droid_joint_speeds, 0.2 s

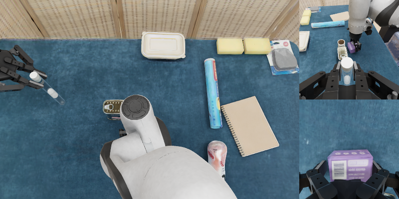R joints 48 26 -9 -129 8 155 148, 427 72 24, 1 -1 -100, -32 95 -1, 85. L joints 8 7 26 -115 -42 88 91, 477 356 308, 0 -76 -65, -100 0 0, 21. Camera 253 21 862, 36 4 -93, 15 -99 1

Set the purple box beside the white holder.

[0.06, 0.00, -0.06, 0.00, 0.07, 0.00, -0.06, 0.00, 0.00, 0.00, 0.00, 0.00, 0.00, 0.00, 0.00, 1.00]
